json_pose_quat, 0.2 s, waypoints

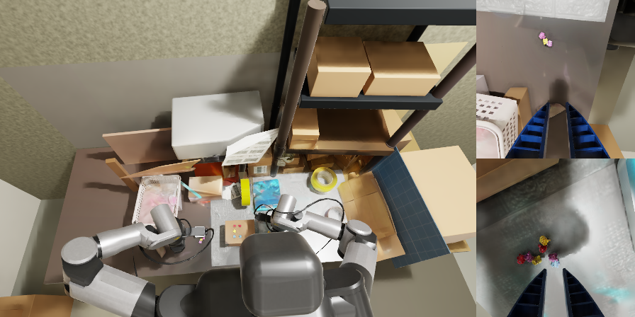R 300 -147 41, 0 0 -100, 91 -40 0, 19. L 258 283 170, 0 0 -100, -99 -11 0, 19. Camera 12 51 1300, 49 -3 -87, -7 -100 -1
{"right": {"position": [0.300, -0.147, 0.041], "rotation": [0.001, 0.838, 0.546, -0.001], "gripper": 0.019}, "left": {"position": [0.258, 0.283, 0.170], "rotation": [0.002, -0.745, 0.667, -0.001], "gripper": 0.019}}

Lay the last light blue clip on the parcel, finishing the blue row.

{"right": {"position": [0.301, -0.148, 0.041], "rotation": [0.002, 0.838, 0.545, -0.001], "gripper": 0.018}, "left": {"position": [0.257, 0.283, 0.171], "rotation": [0.000, -0.744, 0.668, 0.000]}}
